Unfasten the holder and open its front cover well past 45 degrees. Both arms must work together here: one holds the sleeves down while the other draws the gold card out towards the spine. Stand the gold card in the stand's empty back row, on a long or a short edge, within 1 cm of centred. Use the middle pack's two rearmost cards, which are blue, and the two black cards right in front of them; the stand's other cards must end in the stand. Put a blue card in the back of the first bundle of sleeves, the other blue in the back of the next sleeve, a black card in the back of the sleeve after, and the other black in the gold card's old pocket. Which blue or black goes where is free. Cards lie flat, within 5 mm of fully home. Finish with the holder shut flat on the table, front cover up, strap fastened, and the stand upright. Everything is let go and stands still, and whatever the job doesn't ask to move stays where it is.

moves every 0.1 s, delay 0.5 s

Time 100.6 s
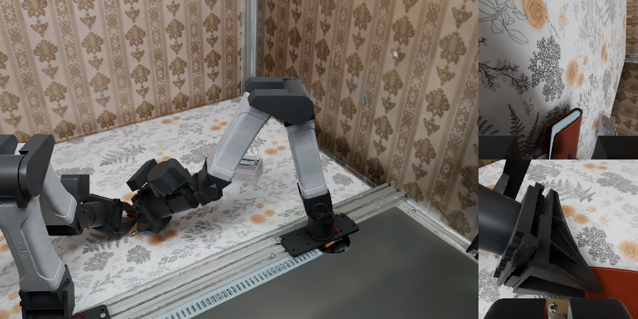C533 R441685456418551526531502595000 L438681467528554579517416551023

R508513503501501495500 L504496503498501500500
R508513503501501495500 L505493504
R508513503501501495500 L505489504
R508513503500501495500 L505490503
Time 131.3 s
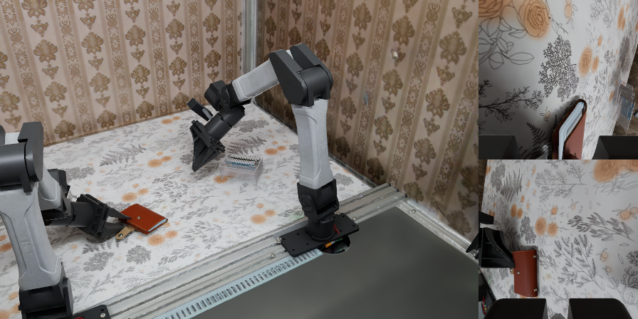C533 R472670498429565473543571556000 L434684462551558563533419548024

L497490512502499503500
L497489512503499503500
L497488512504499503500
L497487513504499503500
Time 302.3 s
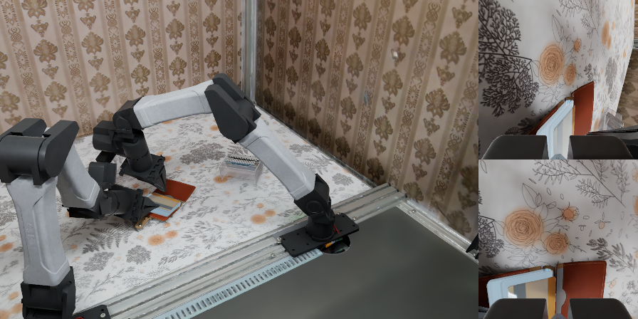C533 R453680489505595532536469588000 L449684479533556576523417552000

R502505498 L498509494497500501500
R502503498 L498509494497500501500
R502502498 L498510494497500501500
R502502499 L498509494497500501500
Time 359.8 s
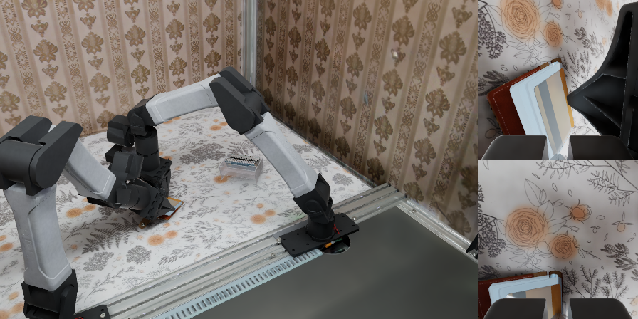C533 R453685489495599513539490592000 L460683474530565570542425552000

R503510500
R503510500
R503509500
R503509500
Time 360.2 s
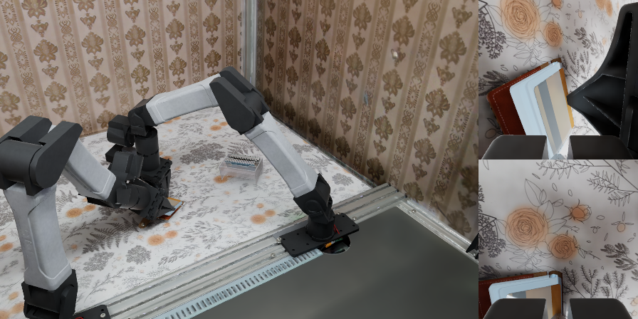C533 R453685489494599513539490592000 L460683474530565570542425552000

R503509500
R503509500
R503509500
R503509500
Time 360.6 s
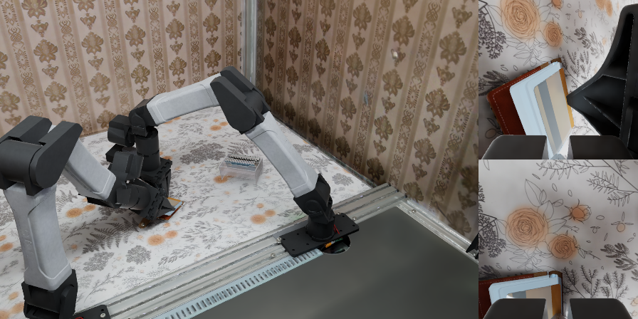C533 R453685489494599513539490592000 L460683474530565570542425552000

R503509502500500497500
R504509504501501497500
R504509506502501496500
R505508507503501496500
R506508510504501496500
R506508512505501495500
R507508513506501495500
R507507515507502495500
R507508513506502495500
R506508510504501496500
R506508508503501496500
R505507507502501496500
R505507507502501496500
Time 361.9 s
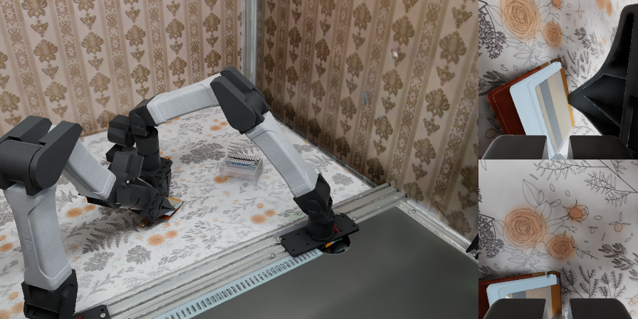C533 R454685490494599515539488591000 L460683474530565570541425552000

R505507507502501496500
R505507506501501496500
R504506505501501497500
R501501502
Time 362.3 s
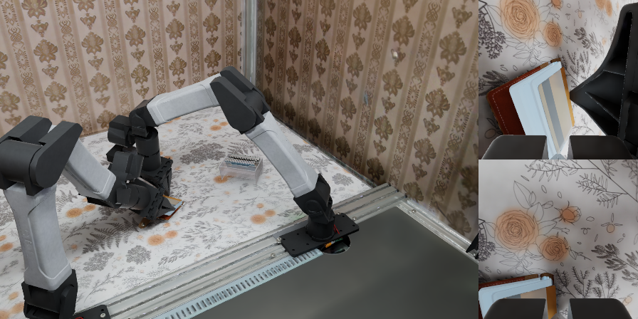C533 R454685491495598518539485591000 L460683474530565570541425552000

hold
hold
R500498502
R500495502
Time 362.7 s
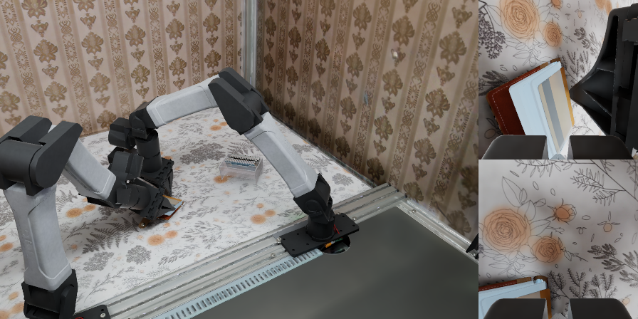C533 R455687493497598519540483590000 L460683474530565570541425552000

R500493503
R498491502
R495489500495499504500
R492487497490498507500
R491486494485498509500
R490486490482497511500
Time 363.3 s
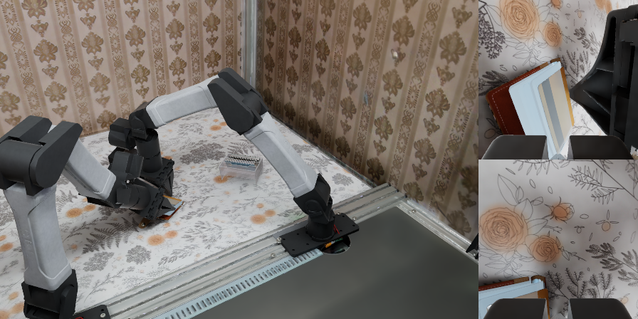C533 R456687493499598520540482590000 L460683474530565570541425552000

R488486486479497514514
R487486484477497516509
R488485483476497517508
R488485483475497518500
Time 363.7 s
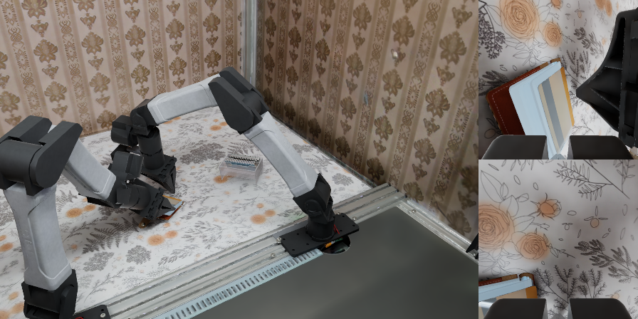C533 R457686495500598518541484590000 L460683474530565570541425552000

R488485482475497519505
R490486481475497519500
R491487481481497515500
R491488482488497512500
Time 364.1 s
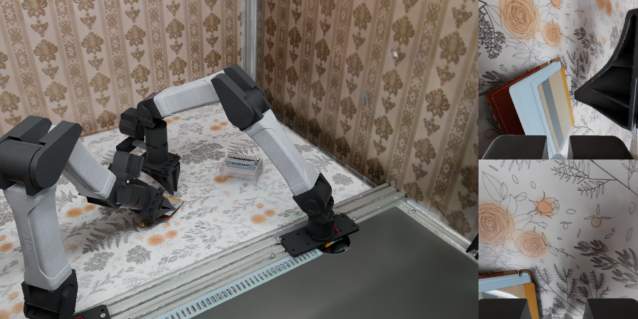C533 R458686495494600500542503591009 L460683474530565570541425552000

R490490484493496509500
R492492485495497507500
R492491487497497507500
R493491488497497506500
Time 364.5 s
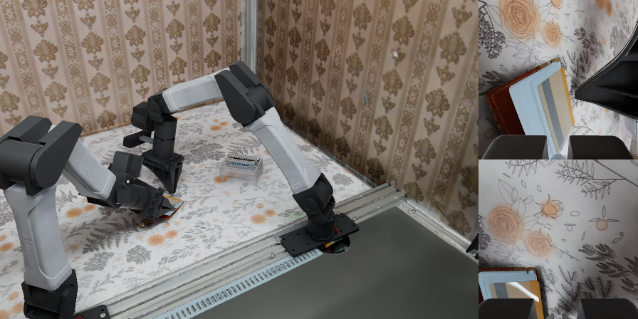C533 R457686494482596479542527587009 L460683474530565570541425552000

R494490488497497505500
R494490488497497505500
R494489488497497505500
R494490488497497505500
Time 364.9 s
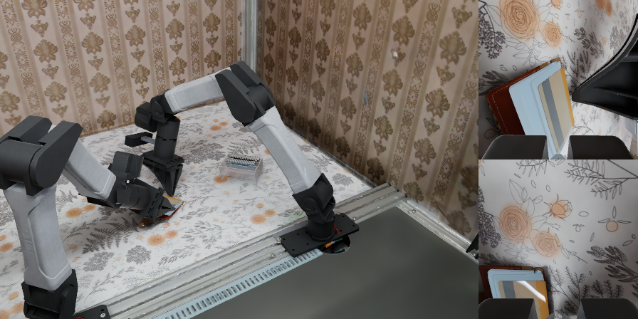C533 R456686493478594473541534585009 L460683474530565570541425552000

R495490490498498505500
R496490494499499504500
R497490495499499503500
R497492497
R498493499
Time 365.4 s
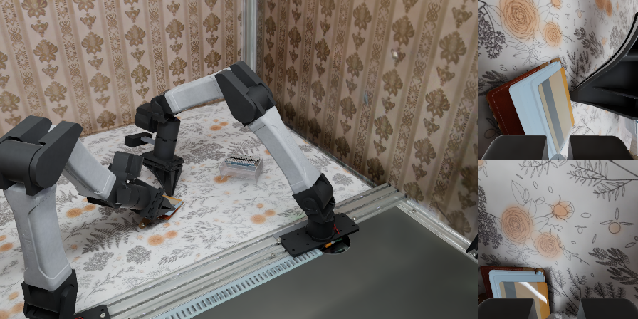C533 R456687493478594473540534585009 L460683474530565570541425552000

R499495500
R500498501
hold
hold
